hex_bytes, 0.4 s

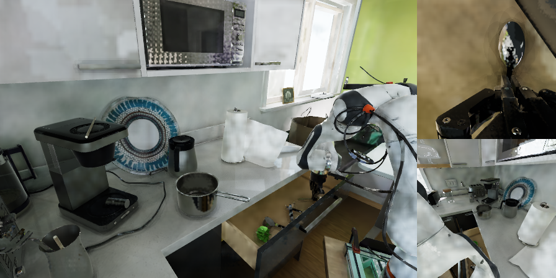R 577 696 909, 3 100 -1, -7 -1 -100, 6. Camera 547, 0 36 93, 100 0 0

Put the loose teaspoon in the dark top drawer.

8038038018058027EBFFF
